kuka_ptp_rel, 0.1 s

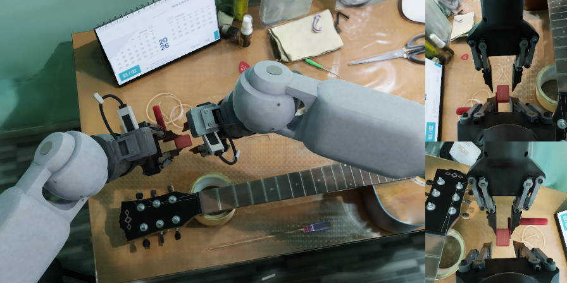R joints -4 59 -47 94 1 -40 -55, 470 40 119, 17 40 -90, 95 18 26, 38. L joints 35 -46 15 -105 4 35 48, 467 62 121, 30 -51 -81, -95 -15 -26, 25. Camera 138 47 1092, 31 -5 -95, -16 -99 0

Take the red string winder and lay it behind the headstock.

R: PTP_REL {A1 0.08, A2 -1.20, A3 0.88, A4 0.04, A5 1.31, A6 1.25, A7 -0.58}
R: GRIP(24.4)
L: GRIP(0.0)
